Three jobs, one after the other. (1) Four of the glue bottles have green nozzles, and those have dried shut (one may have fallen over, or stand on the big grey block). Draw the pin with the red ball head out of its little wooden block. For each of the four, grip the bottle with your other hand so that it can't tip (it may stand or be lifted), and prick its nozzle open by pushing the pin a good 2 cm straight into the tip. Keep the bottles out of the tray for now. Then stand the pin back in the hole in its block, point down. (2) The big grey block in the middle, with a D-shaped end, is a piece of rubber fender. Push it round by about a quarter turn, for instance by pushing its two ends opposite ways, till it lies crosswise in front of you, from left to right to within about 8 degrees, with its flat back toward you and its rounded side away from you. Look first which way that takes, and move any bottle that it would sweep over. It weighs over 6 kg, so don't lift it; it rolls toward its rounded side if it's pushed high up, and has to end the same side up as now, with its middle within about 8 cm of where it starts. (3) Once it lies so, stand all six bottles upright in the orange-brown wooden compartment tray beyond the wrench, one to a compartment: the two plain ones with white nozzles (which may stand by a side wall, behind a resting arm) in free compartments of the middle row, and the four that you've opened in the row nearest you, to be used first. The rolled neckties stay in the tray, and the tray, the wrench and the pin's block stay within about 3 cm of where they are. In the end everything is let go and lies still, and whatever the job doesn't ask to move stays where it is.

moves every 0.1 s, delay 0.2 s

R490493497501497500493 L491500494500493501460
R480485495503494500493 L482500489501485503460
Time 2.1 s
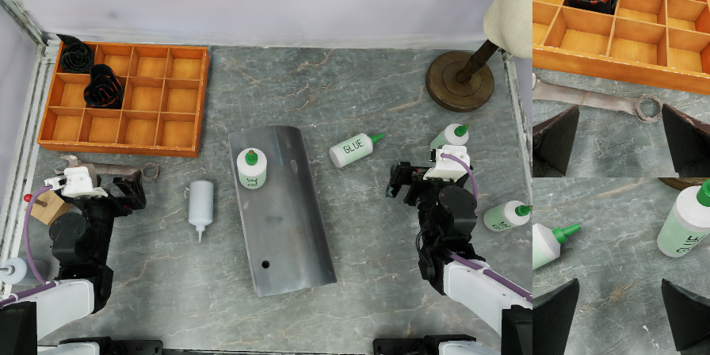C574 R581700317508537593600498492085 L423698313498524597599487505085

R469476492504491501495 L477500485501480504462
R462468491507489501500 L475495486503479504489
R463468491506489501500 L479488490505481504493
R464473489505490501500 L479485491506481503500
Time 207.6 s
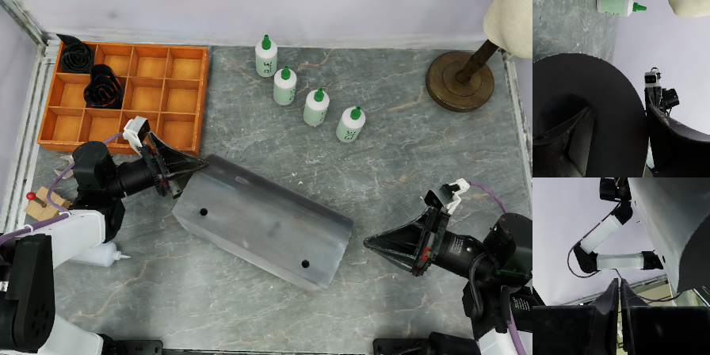C574 R543660273413517545504596471000 L471686312588518544513402515053

L515488483511508496490
L515488483511508496490
L515488484511508496490
L516488484511508496490
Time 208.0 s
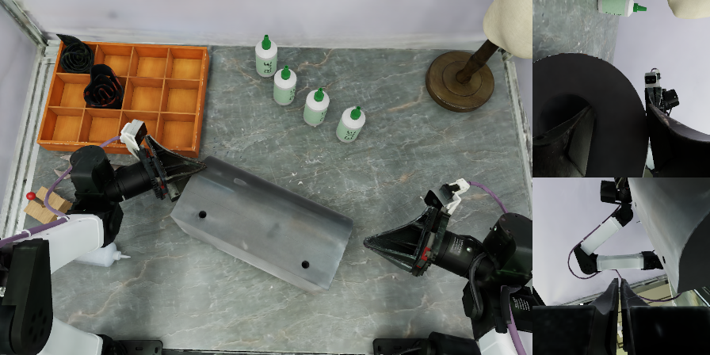C574 R543660273413517545504596471000 L470686311587519546513402515053

L516488483511508496490
L516487484511508496490
L516487484511508496490
L516487484511508496490
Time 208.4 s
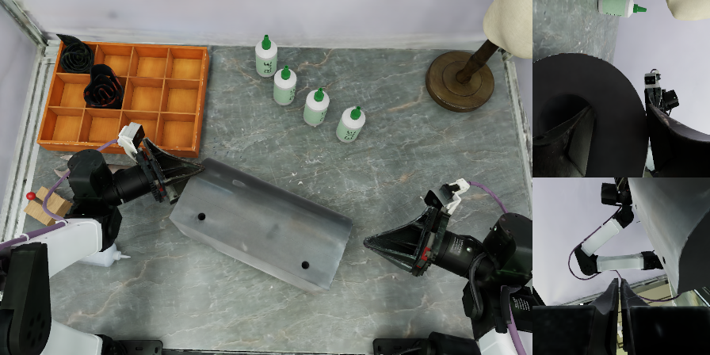C574 R543660273413517545504596471000 L469686309586519547513402516053

L516487484511508496490
L517487484512508496490
L517487485512508496490
L517487485512508496490
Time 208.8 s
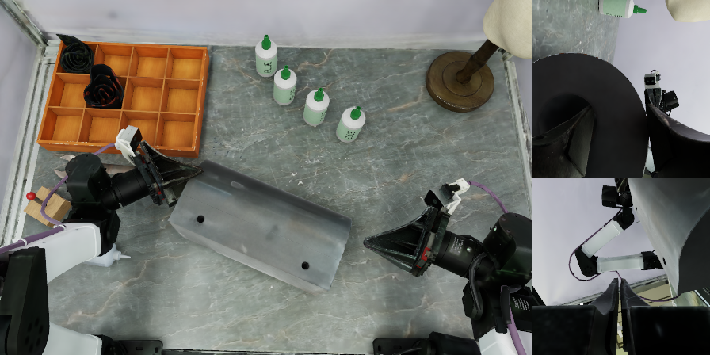C574 R543660273413517545504596471000 L468686308585519549512402516053

L517487485512508496490
L517486484512508496490
L517486484512508496490
L517486484512508496490
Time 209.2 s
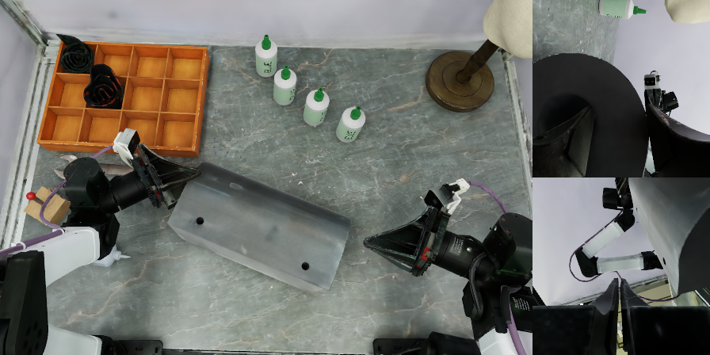C574 R543660273413517545504596471000 L468686307584519550512402516053

L517486485512508496490
L518486485512508496490
L518486485513508496490
L518486485513508496490
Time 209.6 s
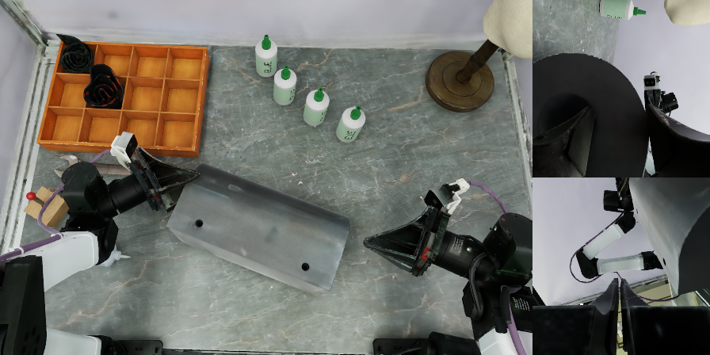C574 R543660273413517545504596471000 L467686306584519552512402516053

L518485485513508496490
L518485485513507496490
L518485485513507496490
L518485485513508496490
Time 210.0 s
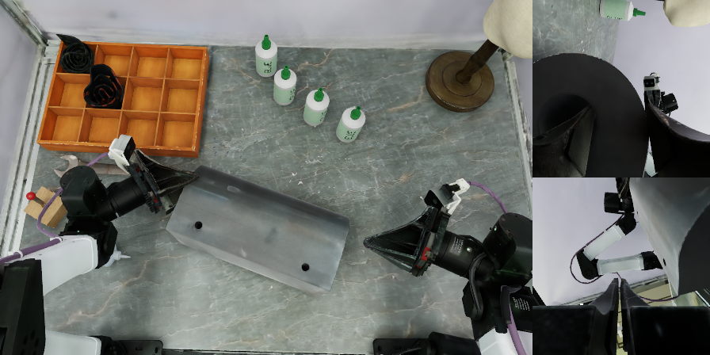C574 R543660273413517545504596471000 L466686305583518553511402516053

L518485486513508497490
L518485485513508497490
L518484485513508497490
L518484486513508497490
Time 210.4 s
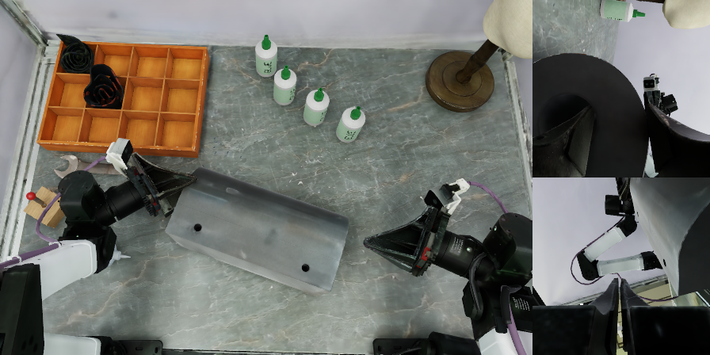C574 R543660273413517545504596471000 L466686304582518555511402516053

L519484486514508496490
L519484487514508496490
L519484486514508496490
L519483487514508497490
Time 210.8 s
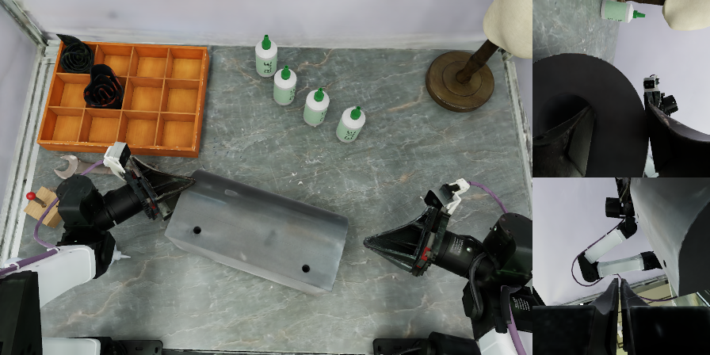C574 R543660273413517545504596471000 L465686303581519556511402516053

L519483486514507497490
L519483486514507497490
L519483487514508497490
L519483487514508496490
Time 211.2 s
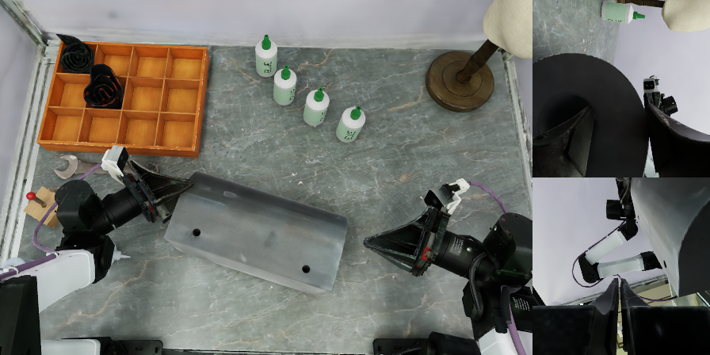C574 R543660273413517545504596471000 L465686302580519558511402517053

L519483488514508496490
L519483487514507496490
L519482487515507497490
L519481487515507497490
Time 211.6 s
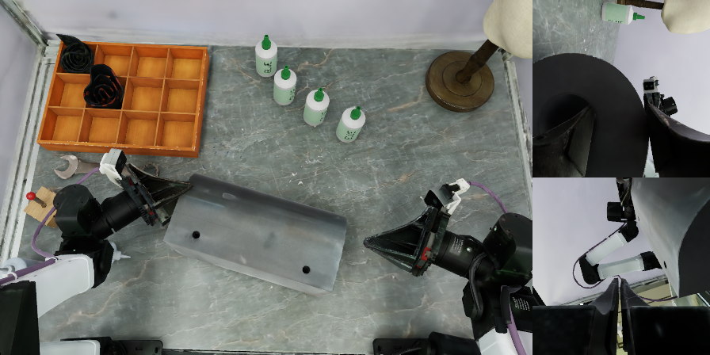C574 R543660273413517545504596471000 L464686301579518559510402517053

L520481488515508497490
L520481488515508497490
L520481489515508497490
L520481489515508497490
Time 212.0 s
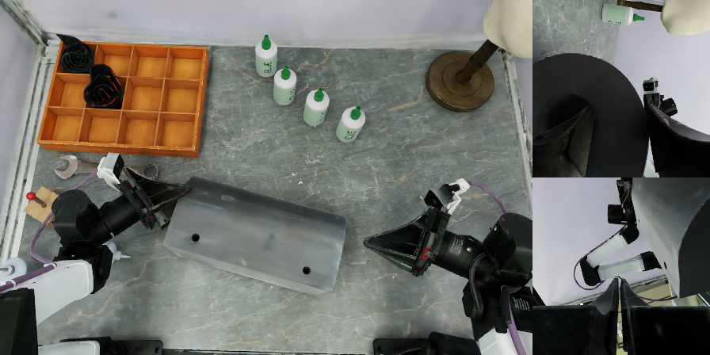C574 R543660273413517545504596471000 L463685299577519561510402517053

L520481490515508497490
L520482491515509497490
L521482491515509497490
L521482492515509497490
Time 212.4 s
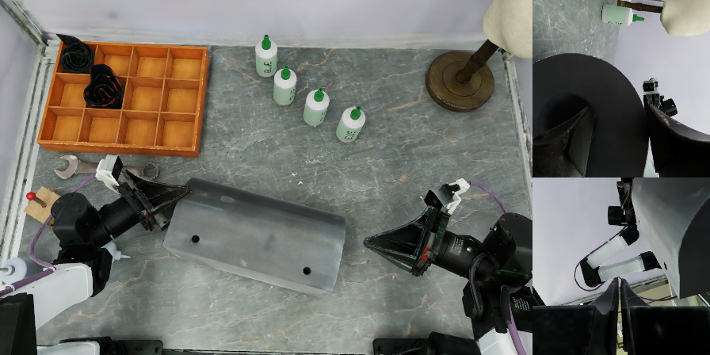C574 R543660273413517545504596471000 L463685299577519561510402517053

L521482492515509496490
L521482492515509497490
L521482492515509497490
L515487497512505498490
L510491502509502499490
L507494505507499500490
L507495505507499500490
L504497508506497501490
L502499511505496501490
L501500513504495501490
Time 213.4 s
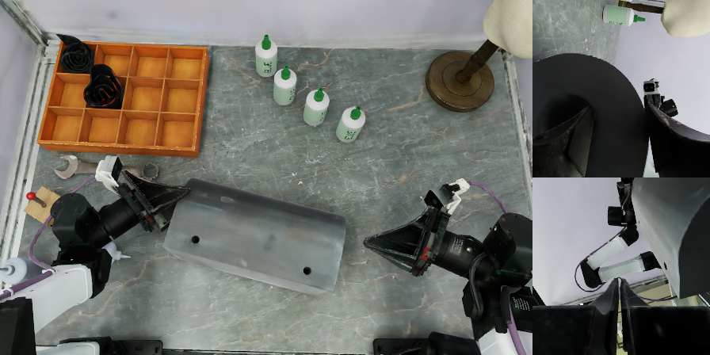C574 R543660273413517545504596471000 L463685298576520562511402517053

L500501514503494501490
L498502516502493501490
L496504518501492502490
L495505520501491502490
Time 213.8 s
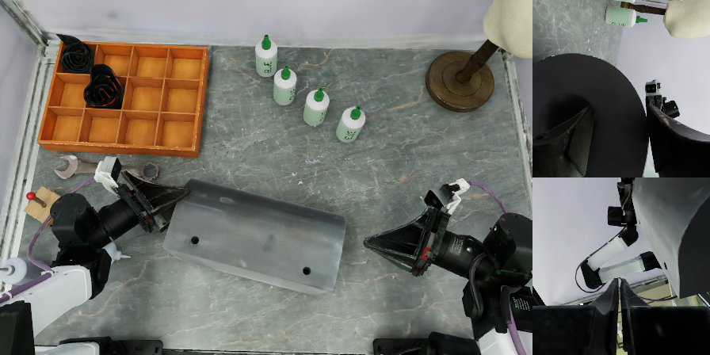C574 R543660273413517545504596471000 L463686298576521562512402518053

L495506520501491502490
L495505520501491501490
L495505520501491501490
L496505520501491501490
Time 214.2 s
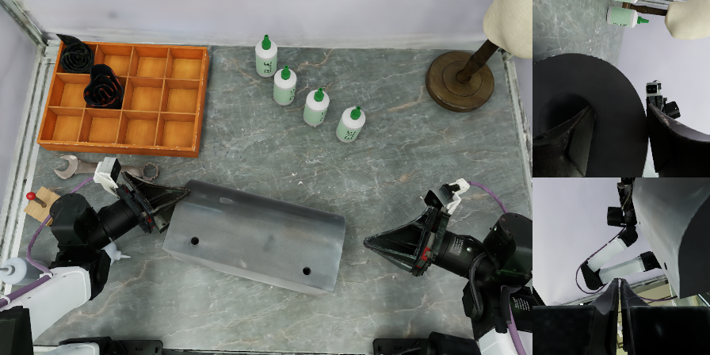C574 R543660273413517545504596471000 L463686298575522562513403519053

L496505520501491501490
L496505520501491501490
L495505520501491501490
L495505520501492501490
L496505517501493502490
L498505513501494503490
L499506510500495504490
